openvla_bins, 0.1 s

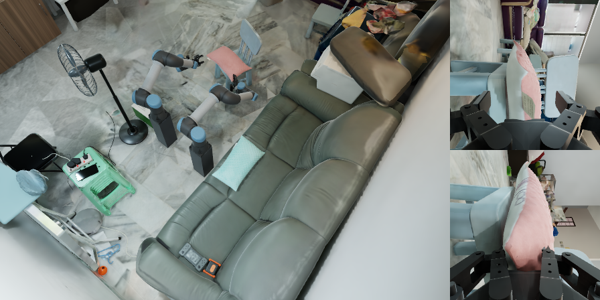R 85 -757 3115, -28 -86 44, 0 -45 -89, 30. L -231 -960 3215, 89 -42 21, 0 -45 -89, 85. Camera 2771, 0 -45 -89

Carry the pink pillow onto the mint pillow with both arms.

128 128 128 128 128 128 0 142 121 131 128 128 128 255
